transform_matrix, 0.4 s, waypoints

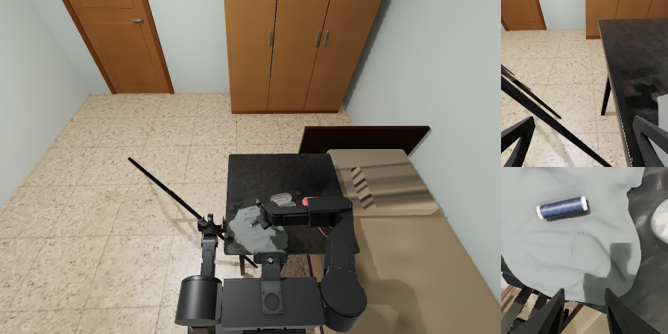R 385 -41 100, 0 0 -100, 50 -86 0, 40. L 441 241 70, 93 2 -38, 2 -100 -2, 99. Camera -98 65 1167, 63 -2 -78, -2 -100 1
right matrix: 0.864 0.504 0.001 0.385 0.504 -0.864 0.000 -0.041 0.001 0.001 -1.000 0.100; gripper: 0.040
left matrix: 0.377 0.016 0.926 0.441 -0.016 -1.000 0.024 0.241 0.926 -0.024 -0.376 0.070; gripper: 0.099

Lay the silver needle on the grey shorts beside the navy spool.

right matrix: 0.864 0.503 -0.001 0.385 0.503 -0.864 -0.002 -0.043 -0.002 0.001 -1.000 0.099
left gripper: 0.100
